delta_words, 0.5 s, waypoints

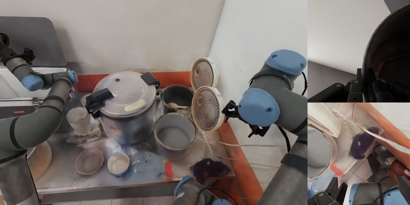R 325 510 341, 5 100 7, 73 1 -69, 88. L -760 333 728, -66 -55 51, -60 80 8, 11. Camera 999, 1 73 68, 100 -1 0

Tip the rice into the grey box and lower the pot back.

R close 1 L right 4 up 14 near 3 tipaway 1 tipleft 6 close 11
